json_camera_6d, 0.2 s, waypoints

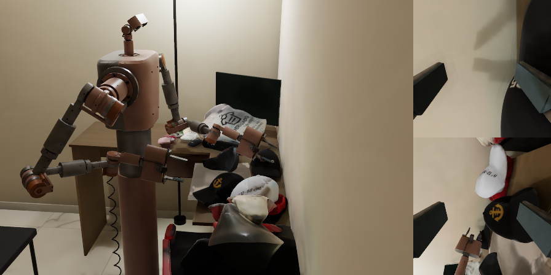R -98 133 1712, 98 21 -6, -19 96 23, 78. L 309 76 2023, 88 44 -20, -32 84 44, 78. Camera 873, 0 -94 -34
{"right": {"position": [-0.098, 0.133, 1.712], "rotation": [-0.102, 0.210, -0.972, -0.189, 0.956, 0.226], "gripper": 0.078}, "left": {"position": [0.309, 0.076, 2.023], "rotation": [-0.358, 0.318, -0.878, -0.324, 0.839, 0.437], "gripper": 0.078}}

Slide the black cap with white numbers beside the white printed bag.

{"right": {"position": [-0.097, 0.132, 1.714], "rotation": [-0.102, 0.214, -0.971, -0.192, 0.954, 0.230], "gripper": 0.078}, "left": {"position": [0.310, 0.073, 2.035], "rotation": [-0.354, 0.322, -0.878, -0.330, 0.836, 0.439], "gripper": 0.078}}
